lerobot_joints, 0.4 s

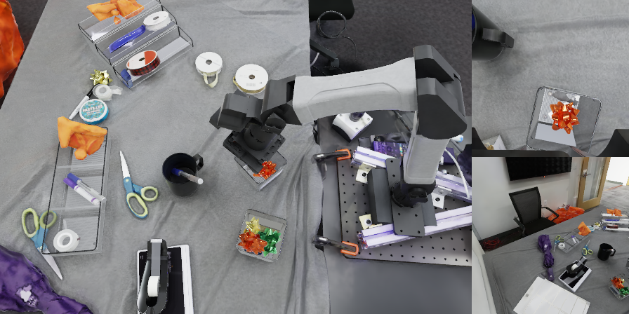R joints -5 107 80 -52 7 27, 352 -35 122, 19 -15 -97, -56 -83 2, 52. Camera 393 339 886, 3 -45 -89, -100 -7 1
{"j1.pos": -5.4, "j2.pos": 106.6, "j3.pos": 80.4, "j4.pos": -52.0, "j5.pos": 7.2, "j6.pos": 27.5, "grip.pos": 70}

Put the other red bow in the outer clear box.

{"j1.pos": 1.1, "j2.pos": 102.5, "j3.pos": 78.5, "j4.pos": -50.0, "j5.pos": 4.6, "j6.pos": 11.7, "grip.pos": 82}
